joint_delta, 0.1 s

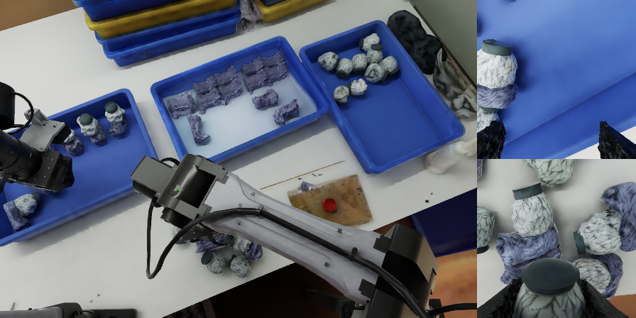R joints 62 123 110 -79 0 49, 190 46 99, -2 -4 -100, 21 -98 4, 43. L joints 12 95 74 -69 0 24, 287 372 110, 0 1 -100, -21 -98 -1, 65. Camera 103 2 702, 35 -1 -94, -2 -100 0

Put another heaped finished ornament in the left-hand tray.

R447449462509499423493 L421456470480500372499
